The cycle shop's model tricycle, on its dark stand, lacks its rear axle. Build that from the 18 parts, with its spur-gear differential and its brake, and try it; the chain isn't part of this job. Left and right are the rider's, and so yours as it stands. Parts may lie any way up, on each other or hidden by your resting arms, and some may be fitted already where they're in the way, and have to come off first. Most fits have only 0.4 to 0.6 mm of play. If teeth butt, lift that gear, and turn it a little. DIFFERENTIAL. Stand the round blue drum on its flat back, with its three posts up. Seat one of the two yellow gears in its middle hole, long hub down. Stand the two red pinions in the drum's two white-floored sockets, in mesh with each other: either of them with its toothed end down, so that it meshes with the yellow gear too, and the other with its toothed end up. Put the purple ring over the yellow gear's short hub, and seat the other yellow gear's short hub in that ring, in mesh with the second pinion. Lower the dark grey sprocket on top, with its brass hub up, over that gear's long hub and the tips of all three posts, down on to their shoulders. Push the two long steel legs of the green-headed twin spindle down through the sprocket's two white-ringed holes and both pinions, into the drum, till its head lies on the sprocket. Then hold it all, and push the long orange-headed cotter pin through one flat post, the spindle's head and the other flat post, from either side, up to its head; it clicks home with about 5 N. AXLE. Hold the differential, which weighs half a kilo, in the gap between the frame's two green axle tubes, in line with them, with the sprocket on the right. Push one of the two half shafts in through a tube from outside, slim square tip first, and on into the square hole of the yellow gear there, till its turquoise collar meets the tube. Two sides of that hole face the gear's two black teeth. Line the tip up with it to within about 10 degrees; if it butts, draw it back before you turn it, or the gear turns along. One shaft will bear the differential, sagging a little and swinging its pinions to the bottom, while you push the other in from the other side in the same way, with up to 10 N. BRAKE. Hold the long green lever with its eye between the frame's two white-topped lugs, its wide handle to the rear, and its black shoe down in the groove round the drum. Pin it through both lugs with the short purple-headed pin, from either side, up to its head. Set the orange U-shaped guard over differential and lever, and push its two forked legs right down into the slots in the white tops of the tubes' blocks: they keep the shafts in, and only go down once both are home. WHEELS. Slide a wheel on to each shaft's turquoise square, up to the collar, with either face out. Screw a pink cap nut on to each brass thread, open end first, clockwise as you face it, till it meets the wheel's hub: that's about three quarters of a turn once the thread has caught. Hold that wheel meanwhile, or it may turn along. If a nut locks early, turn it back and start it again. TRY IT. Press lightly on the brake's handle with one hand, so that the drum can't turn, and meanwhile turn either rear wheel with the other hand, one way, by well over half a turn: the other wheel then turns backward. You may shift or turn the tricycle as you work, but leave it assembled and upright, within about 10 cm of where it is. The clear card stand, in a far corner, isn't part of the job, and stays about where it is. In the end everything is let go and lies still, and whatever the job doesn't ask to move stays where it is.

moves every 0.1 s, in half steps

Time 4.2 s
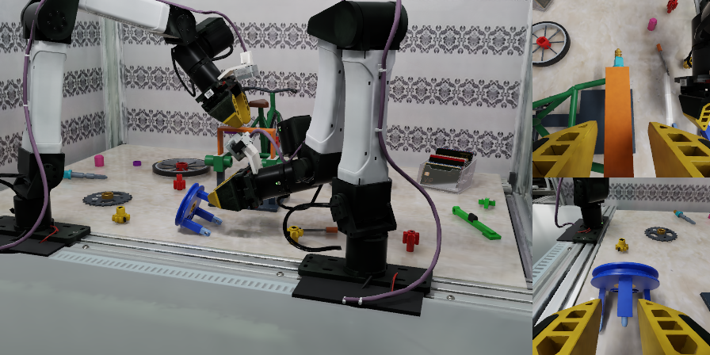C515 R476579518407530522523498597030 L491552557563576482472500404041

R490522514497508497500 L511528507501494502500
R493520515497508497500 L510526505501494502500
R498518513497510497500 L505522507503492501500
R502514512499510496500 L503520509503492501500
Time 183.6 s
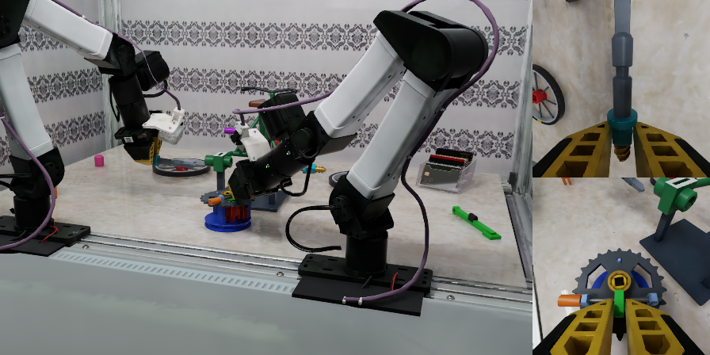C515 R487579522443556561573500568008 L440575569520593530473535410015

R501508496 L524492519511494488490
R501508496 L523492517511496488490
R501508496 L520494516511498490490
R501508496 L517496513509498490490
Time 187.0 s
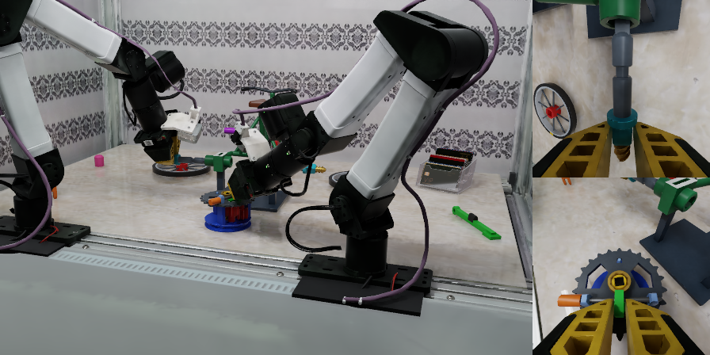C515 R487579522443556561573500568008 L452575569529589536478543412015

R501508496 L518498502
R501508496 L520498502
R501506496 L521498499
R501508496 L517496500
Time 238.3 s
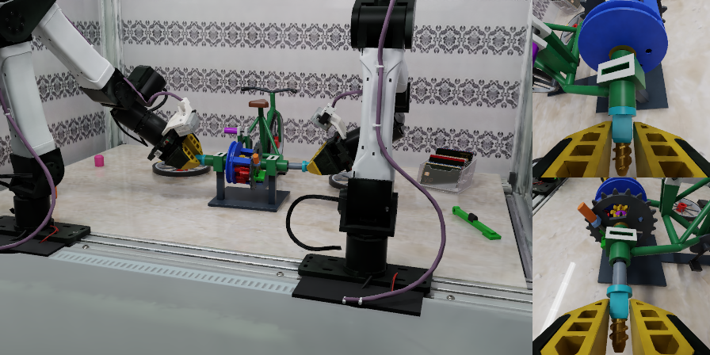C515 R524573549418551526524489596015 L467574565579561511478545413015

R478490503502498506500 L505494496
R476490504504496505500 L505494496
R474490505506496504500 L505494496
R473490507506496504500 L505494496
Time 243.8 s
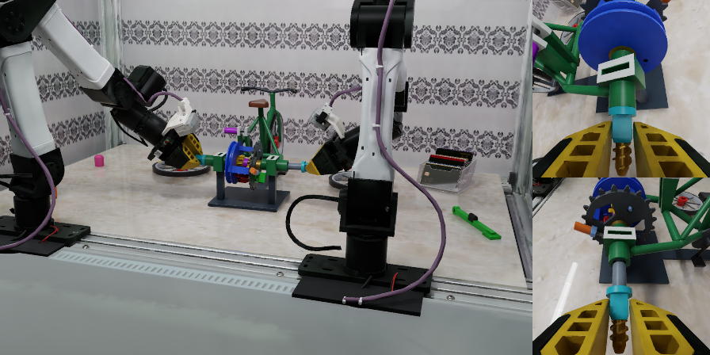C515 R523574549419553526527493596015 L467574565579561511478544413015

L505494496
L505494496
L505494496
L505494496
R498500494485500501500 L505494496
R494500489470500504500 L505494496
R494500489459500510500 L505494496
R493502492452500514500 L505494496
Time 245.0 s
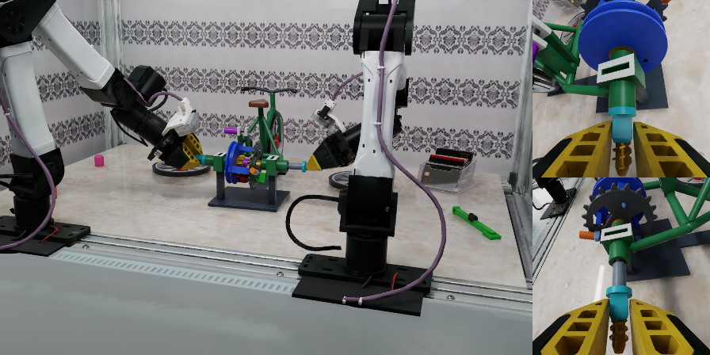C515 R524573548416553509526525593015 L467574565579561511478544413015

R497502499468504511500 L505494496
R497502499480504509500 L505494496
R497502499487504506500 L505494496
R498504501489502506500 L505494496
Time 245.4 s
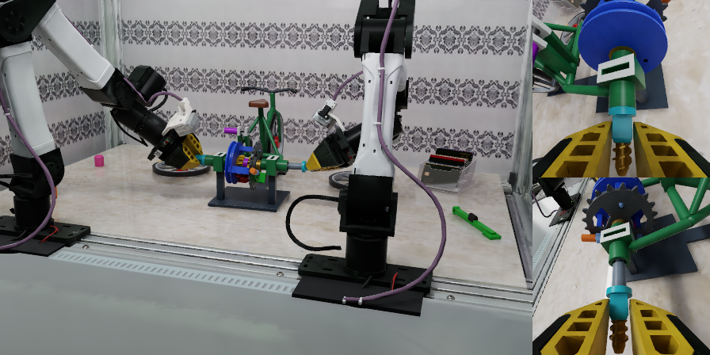C515 R523573548415552505526533591015 L467574565579561511478544413015

R498504501489502506500 L505494496
R498504501491502505500 L505494496
R498504501495502504500 L505494496
R498502501 L505494496
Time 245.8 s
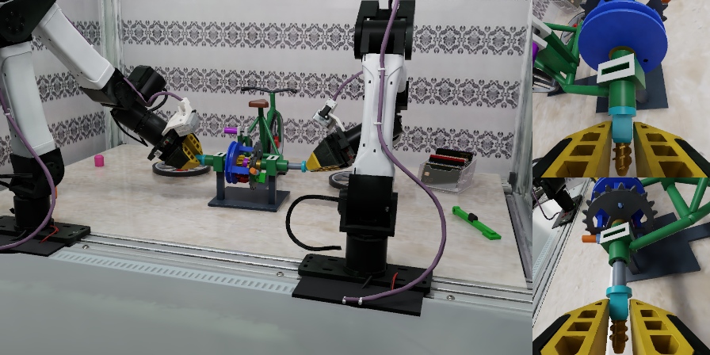C515 R523573548414551504525536590015 L467574565579561511478544413015

R500502500 L505494496
L505494496
L505494496
L505494496
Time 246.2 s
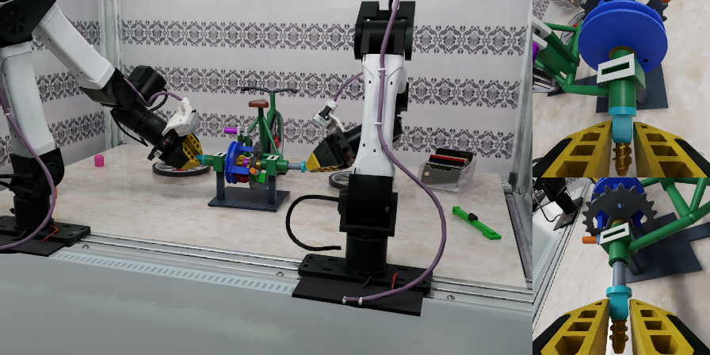C515 R523574548413550504525537589015 L467574565579561511478544413015

L505494496
R492498503499500503500 L505494496
R482494504498500505500 L505494496
R475490507498500507500 L505494496
R471488508498500507500 L505494496
R470488510500500506500 L505494496
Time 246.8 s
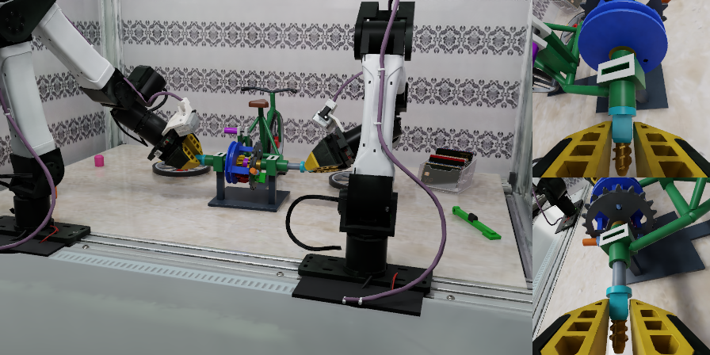C515 R523574548413549503526540588015 L467574565579561511478544413015

R467488514502498506500 L505494496
R462492513505496507500 L505494496
R456494513505496507500 L505494496
R452494514507496508500 L505494496
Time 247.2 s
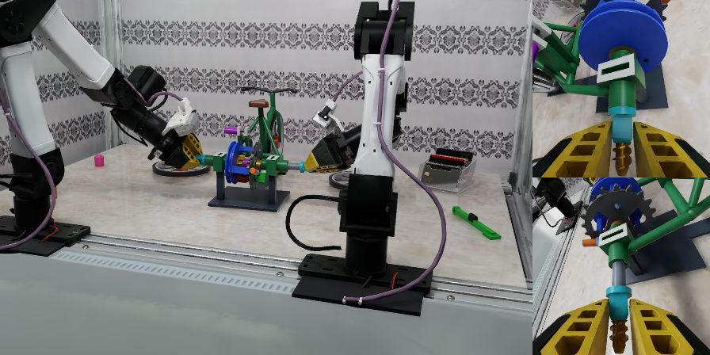C515 R523574548413549503527543586015 L467574565579561511478544413015

R448494516507494508500 L505494496
R445494517510494509500 L505494496
R441494518512494511500 L505494496
R436494518512492511500 L505494496
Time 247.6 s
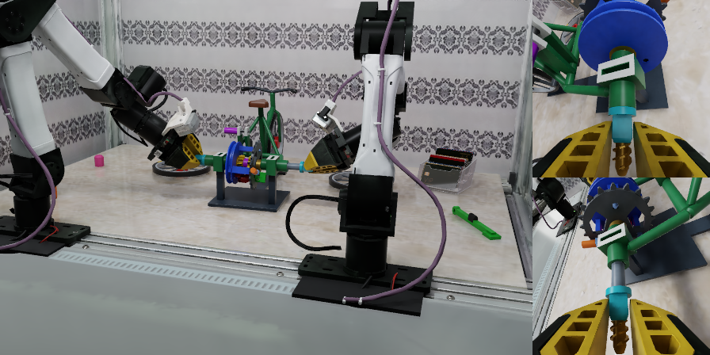C515 R522574548413549503529545585015 L467574565579561511478544413015

R433492515513492513500 L505494496
R433492515513492513500 L505494496
R433492515515490512500 L505494496
R433492515515490512500 L505494496
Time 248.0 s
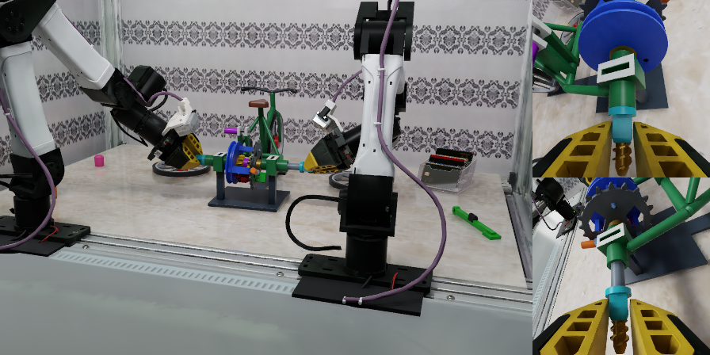C515 R522574548413550503529546584016 L467574565579561511478544413015

R433492515515490512500 L505494496
R433492515515490512500 L505494496
R433492515515490512500 L505494496
R433492515517490511500 L505494496
R433492515517490511500 L505494496
R444490511512490511500 L505494496
R454488507509492507500 L505494496
R464488506509494507500 L505494496
R471486508508494506500 L505494496
R475486509506496504500 L505494496
R477486508506496504500 L505494496
R484484508506496504500 L505494496
R487484506505498502500 L505494496
R494482506 L505494496
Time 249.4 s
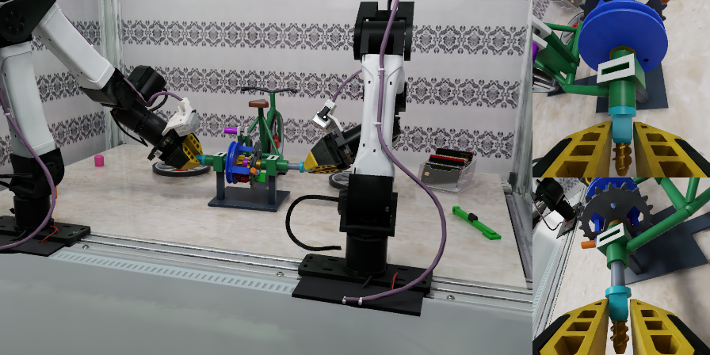C515 R522574548413550503529546584016 L467574565579561511478544413015

R496482508505500502500 L505494496
R496482508 L505494496
R496482508 L505494496
R494482506 L505494496
R494484506 L505494496
R494482506 L505494496
R492484507505498502500 L505494496
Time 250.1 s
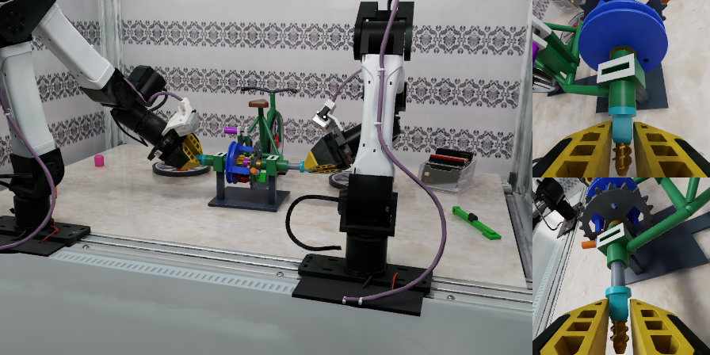C515 R522574548413550502529546584016 L467574565579561511478544413015

R494484506 L505494496
R494484506 L505494496
R496484506504500505500 L505494496
R496486506504502505500 L505494496
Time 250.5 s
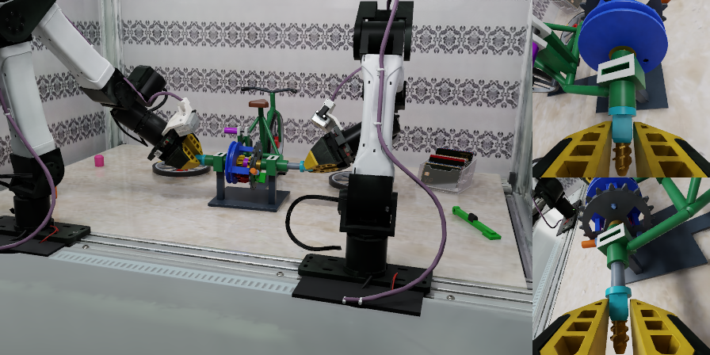C515 R522573548414551502529546584016 L467574565579561511478544413015

R496486506504502505500 L505494496
R496486506502502506500 L505494496
R496486506504502505500 L505494496
R487486506504502505500 L505494496
R482484508503502508500 L505494496
R480484509503502508500 L505494496
R475484509503502508500 L505494496
R469482509503502509500 L505494496
R469482509503502509500 L505494496
R465482510505500509500 L505494496
R461482509505500509500 L505494496
R461482509505500509500 L505494496
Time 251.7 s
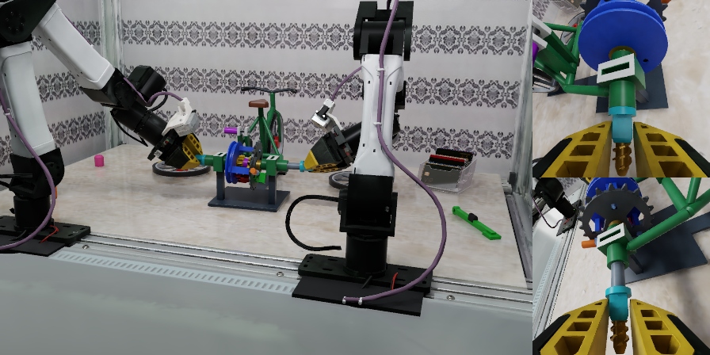C515 R522573548414551502529546584015 L467574565579561511478544413015

R461482509505500509500 L505494496
R461482509505500509500 L505494496
R461482509505500509500 L505494496
R461482509505500509500 L505494496
R461482509505500509500 L505494496
R461482509505500509500 L505494496
R461482509505500509500 L505494496
R463488502502500506500 L505494496
R465492495498498505500 L505494496
R465492495 L505494496
R467494490495498504500 L505494496
R469498485492498501500 L505494496
R471500483490498501500 L505494496
R473504478485498501500 L505494496
R474506473483498500500 L505494496
R475508471483498500500 L505494496
R475508471483498500500 L505494496
R473506471483498500500 L505494496
R473506471483498500500 L505494496
R473506471483498500500 L505494496
R473506471483498500500 L505494496
R473506471483498500500 L505494496
R473506471483498500500 L505494496
R473508471483498500500 L505494496
R474502479488498502500 L505494496
R475496488493496505500 L505494496
R476494491496498506500 L505494496
R478492497498498507500 L505494496
R480490503501498508500 L505494496
R480490503501498508500 L505494496
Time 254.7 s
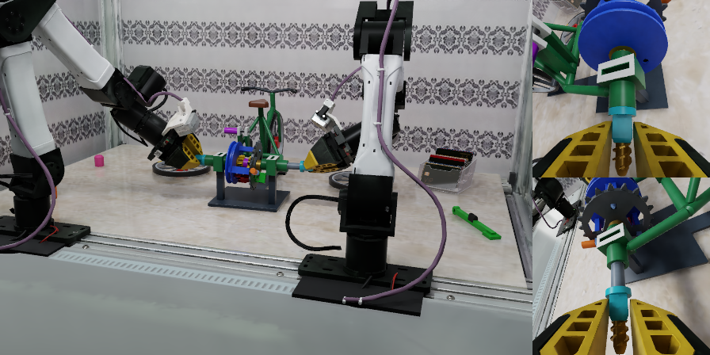C515 R522573548414551502529546584016 L467574565579561511478544413015

R480490503501498508500 L505494496
R480490503501498508500 L505494496
R480490503501498508500 L505494496
R480490503501498508500 L505494496
R480490503501498508508 L505494496
R480490503501500508500 L505494496
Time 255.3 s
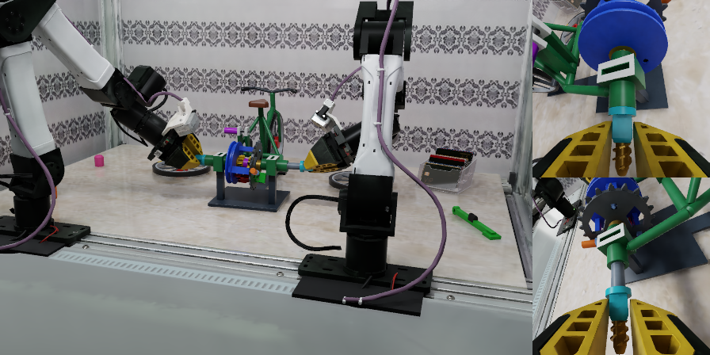C515 R522573548414551501529546584016 L467574565579561511478544413015

R480490503501500508500 L505494496
R480490503501500508500 L505494496
R481494500500498506500 L505494496
R480500498499496504500 L505494496
R480502496 L505494496
R480506496497496503500 L505494496
R479510495496494501500 L505494496
R478512493496494499500 L505494496
R478516491496494499500 L505494496
R477520489493494498500 L505494496
R477524489493492498500 L505494496
R476526487490492497500 L505494496
R476526487492492496500 L505494496
R476526487492492496500 L505494496
R476526487492492496500 L505494496
R476526487492492496500 L505494496
R476526487490492497500 L505494496
R476526487492492496500 L505494496
R476526487492492496500 L505494496
R476526487492492496500 L505494496
R476526487495490498500 L505494496
R476526487497490497500 L505494496
R476526487499488496500 L505494496
R476526487501486497500 L505494496
R476526487501486497500 L505494496
R476526487503486497500 L505494496
R476526487501486497500 L505494496
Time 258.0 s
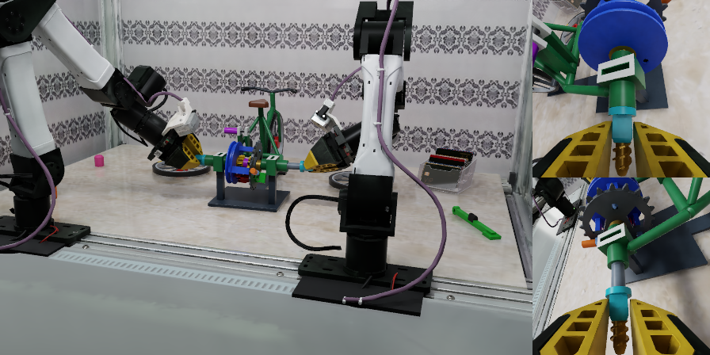C515 R522573548414551501528545585016 L467574565579561511478544413015

R476526487501488496500 L505494496
R476526487499488496500 L505494496
R476526487499488496500 L505494496
R476526487499488496500 L505494496
R476526487499488496500 L505494496
R476526487499488496500 L505494496
R476526487499488496500 L505494496
R476530487499488496500 L505494496
R478532484500486494500 L505494496
R480536484500486494500 L505494496
R480538484499484492500 L505494496
R481542483499484492500 L505494496
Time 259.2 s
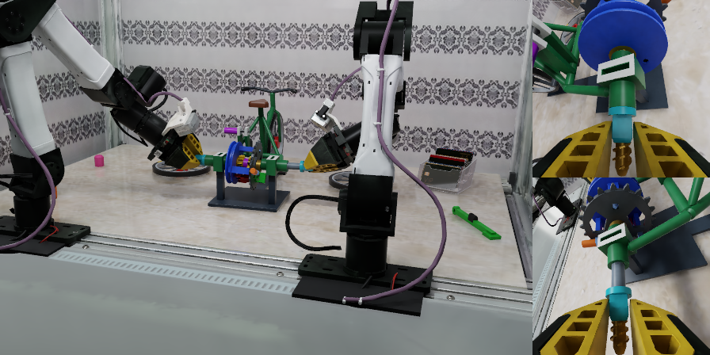C515 R522573548414551501528544585015 L467574565579561511478544413015

R481544483499484490500 L505494496
R483548482499484490500 L505494496
R483550481498484488500 L505494496
R483550481498484488500 L505494496
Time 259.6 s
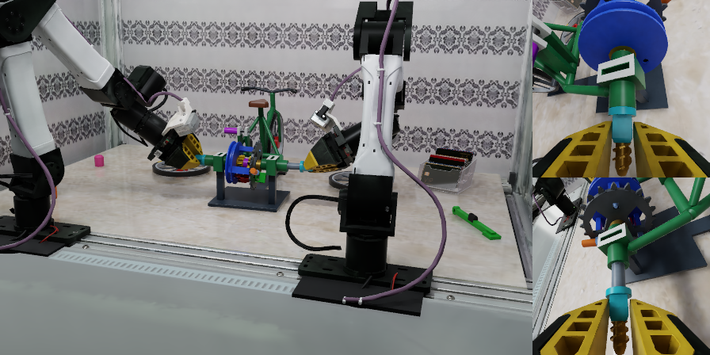C515 R522574548414551501527543586015 L467574565579561511478544413015

R483550481496484489500 L505494496
R483548481496484489500 L505494496
R483548481496484489500 L505494496
R483548481496484489500 L505494496
R488548479494486489500 L505494496
R493548479494488489500 L505494496
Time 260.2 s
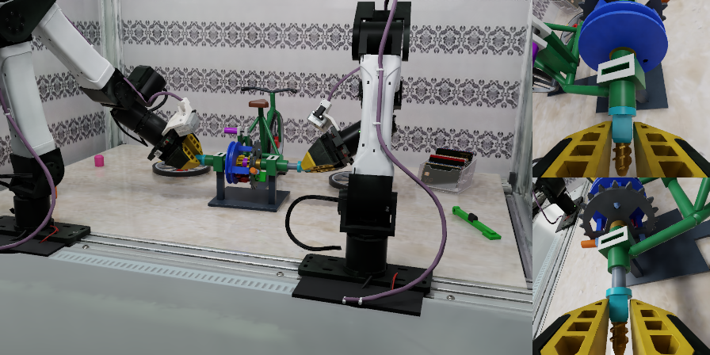C515 R521574549414551501525542587015 L467574565579561511478544413015

R495548479494488489500 L505494496
R495546479494490487500 L505494496
R498544477492490488500 L505494496
R500544477491490486500 L505494496
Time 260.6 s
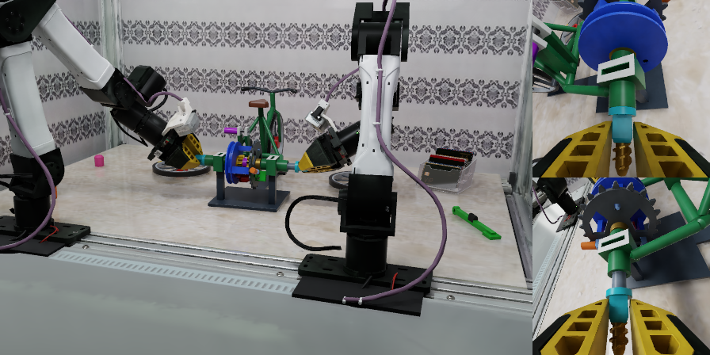C515 R519574549413550500524541588015 L467574565579561511478544413015

R504544475491492486500 L505494496
R506544475491492486500 L505494496
R506544475491492486500 L505494496
R499538484492494490500 L505494496
R491534493495494493500 L505494496
R486530496496494495500 L505494496
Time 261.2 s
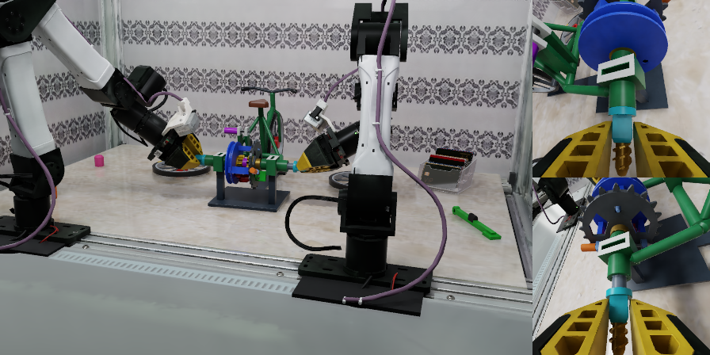C515 R518574549413549500523540589015 L467574565579561511478544413015

R492530494495496493500 L505494496
R492526496495498493500 L505494496
R490522497495498493500 L505494496
R487520498497498492500 L505494496
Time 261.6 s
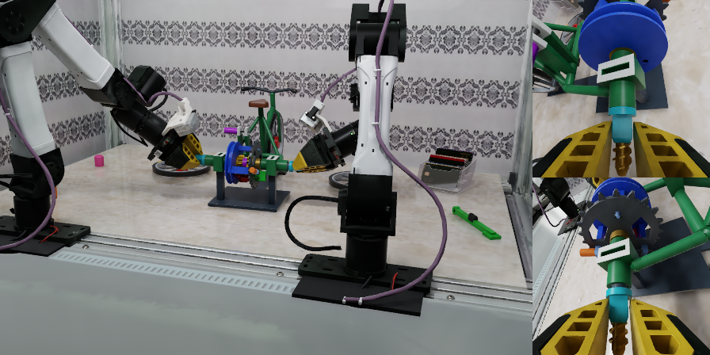C515 R516574550412548499522542588015 L467574565579561511478544413015

R487520498497498492500 L505494496
R489520498497498492500 L505494496
R488520496499496492500 L505494496
R488520496502496493500 L505494496
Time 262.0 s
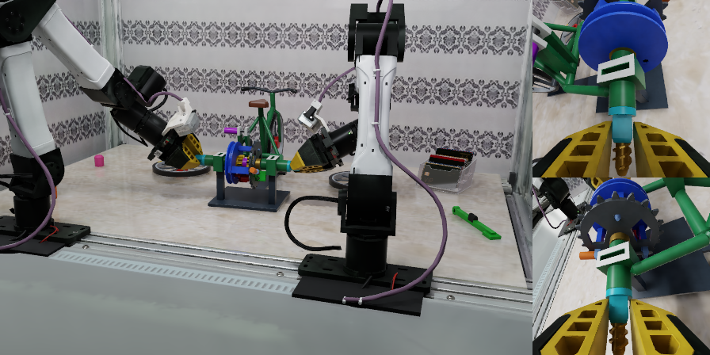C515 R515574550412548499523543587015 L467574565579561511478544413015

R489520498502496493500 L505494496
R488520496502496493500 L505494496
R489520498502496493500 L505494496
R488520496504496492500 L505494496
R488520496504494492500 L505494496
R489520498504494492500 L505494496
R489520498504494492500 L505494496
R493512498502496495517 L503496497499502498515
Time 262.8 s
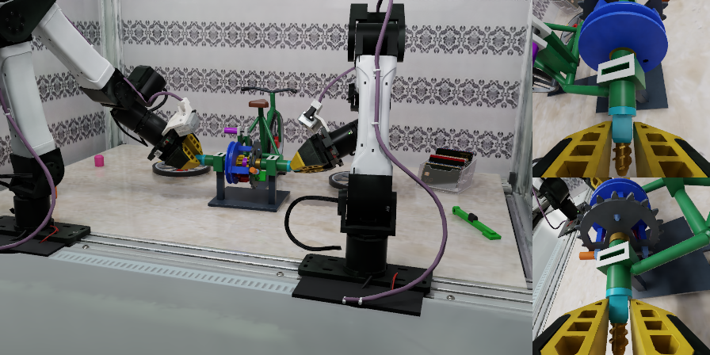C515 R515574550412548499523543587018 L467574565580560510477545413017

R497506499499498498517 L501498497500500500515
R496504495500498500510 L494506500499498504510
R502504489495498498500 L492512494496500506500
R533500491494500494500 L483506493496500506500
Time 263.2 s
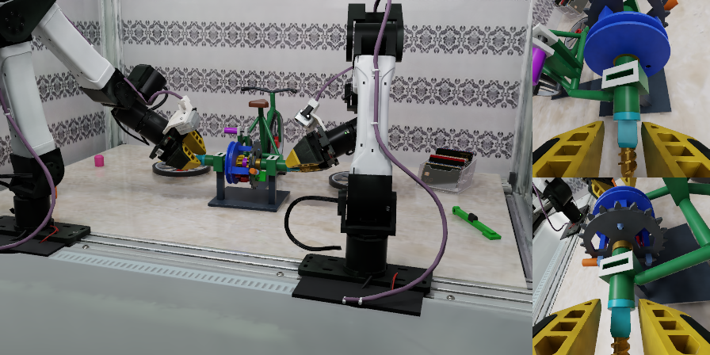C515 R513573551411546499521543588031 L468573565580559511478546414029

R557494493494502489500 L472500493496500506500
R583498488492508482500 L466492493496500506500
R606506476486514473500 L458488494496498506500
R627520456477520459500 L452494495495496510500
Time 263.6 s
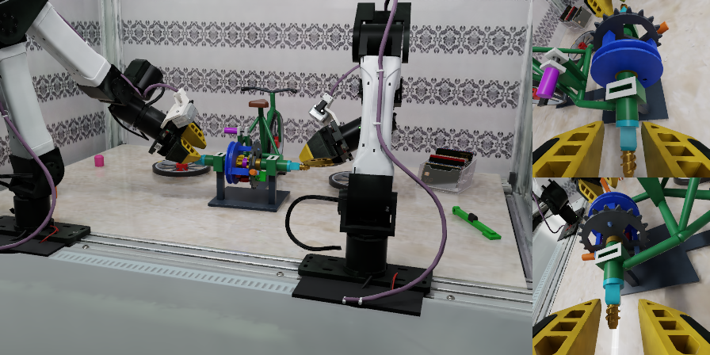C515 R522571552412548504527543586031 L468568563584554508477548415029

R641524443473526448500 L450500496493494511500
R659522428470532436500 L455502492491494511500
R672520415465540430500 L460502488491494510500
R681528412461544425500 L464502487488494508500
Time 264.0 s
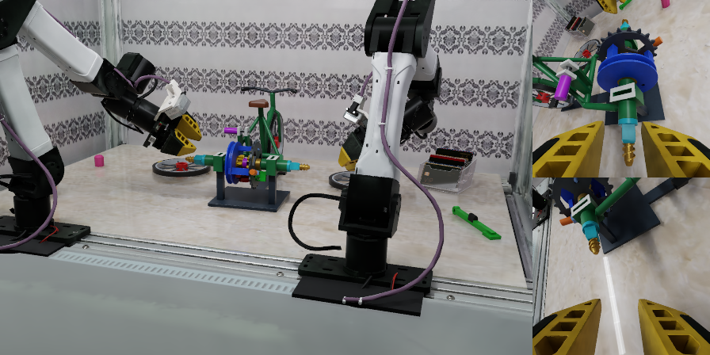C515 R544572546427567513552542575031 L466563561586550506478548415029

R685534411459548423500 L466502486486492507500
R687538412459548423494 L466504486486492507500
R689538411458550421494 L468504486483490506500
R693532410460552421500 L469508485481490507500
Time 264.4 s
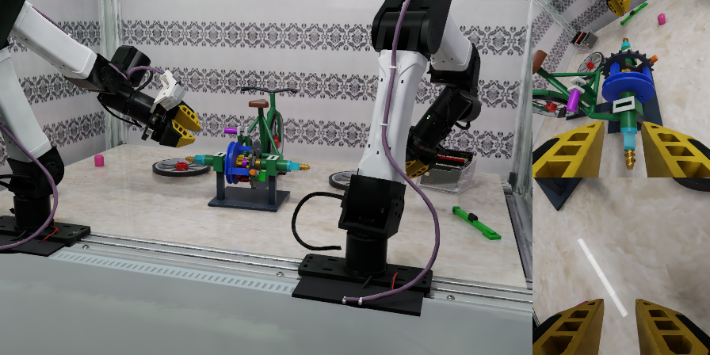C515 R569576537453587516578533553026 L466557558590544503478550416029

R696526411462552420500 L471512483479490507500
R693522414465552423500 L473514482477490506500
R686518421467550424500 L474514479475490507500
R649528434473538440500 L478502472470492500500
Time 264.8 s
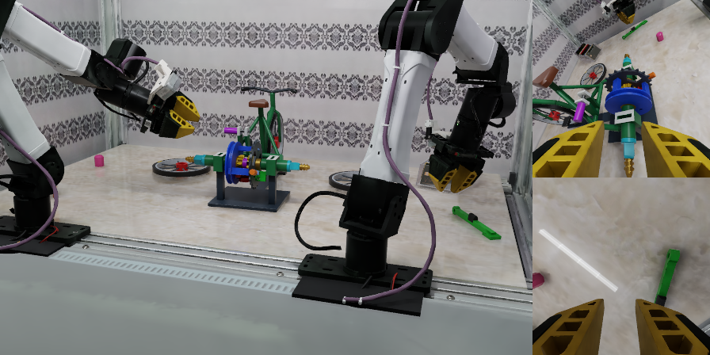C515 R591580528481598511594515530026 L466551555592538500480548414029

R612540444475530452500 L481490464468492494500
R575534455479520465500 L485470450465496485500
R553530456481516475500 L489450438466498476500
R543522460483512481500 L492452441469500477500
